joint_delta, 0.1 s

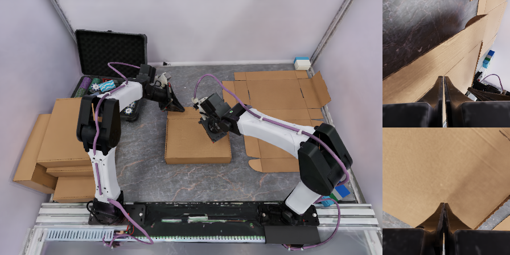R joints 43 99 70 -35 2 7, 277 -43 91, 35 28 -89, 59 -80 -2, 0. L joints -12 122 88 -29 45 -30, 415 80 88, 16 -76 -63, 4 -63 78, 0. Camera -110 12 852, 49 3 -87, 1 -100 -3

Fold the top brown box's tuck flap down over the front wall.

R501502473551521496500 L499503500501504500500
